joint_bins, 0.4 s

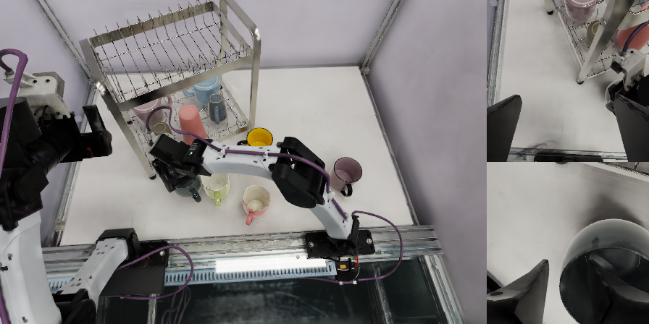R joints 67 126 101 -31 1 30, 201 191 75, 26 51 -82, 63 -73 -26, 38. L joints 1 48 86 -70 0 0, 188 314 367, 85 4 -52, 4 -100 0, 90. Camera -155 -4 857, 47 -3 -88, -6 -100 0

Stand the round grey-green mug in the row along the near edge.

128 128 123 131 127 128 108 128 128 128 128 128 128 255
